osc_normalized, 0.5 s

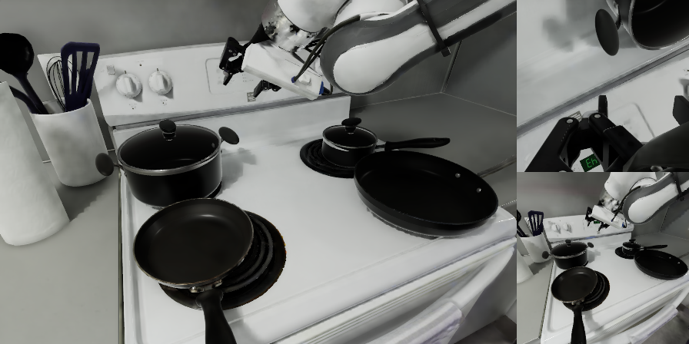R 748 327 229, 70 14 -70, 25 87 43, 67. Camera 195 597 404, 73 -41 -54, -49 -87 -1

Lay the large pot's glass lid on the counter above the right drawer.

[-0.034, 0.455, -0.054, -0.285, -0.095, 0.192, -0.50]
